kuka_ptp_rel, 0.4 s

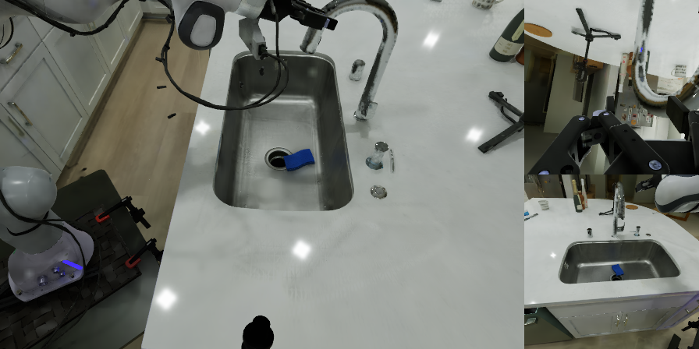R joints 57 27 -73 -104 33 177 -16, 776 -150 380, 84 -37 -40, 34 93 -16, 59. Camera 242 -605 744, 36 46 -81, 79 -61 0

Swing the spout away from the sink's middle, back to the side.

PTP_REL {A1 -6.17, A2 15.19, A3 -1.11, A4 15.71, A5 4.08, A6 -12.09, A7 26.35}
GRIP(58.2)
